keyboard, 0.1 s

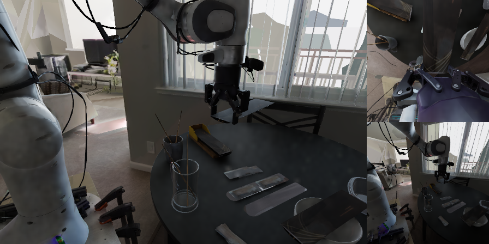R 127 250 607, 1 100 -1, 69 -1 -72, 78. Camera 562, 0 39 92, 100 -1 0

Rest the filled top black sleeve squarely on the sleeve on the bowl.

> d5 f3 s8 e2 x40
